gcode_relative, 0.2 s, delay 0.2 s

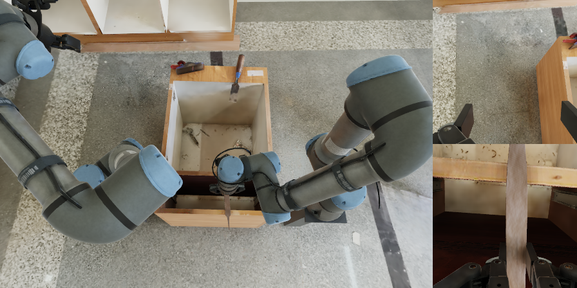R 29 -39 17, 0 -1 -100, 7 -100 1, 21. L 377 495 423, 47 -1 -88, 1 -100 2, 88. Camera -214 10 1065, 40 0 -92, 2 -100 1

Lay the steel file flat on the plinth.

T1 G91 G1 X42.0 Y-9.7 Z20.6 A0.0 B0.0 C0.0 S0.0
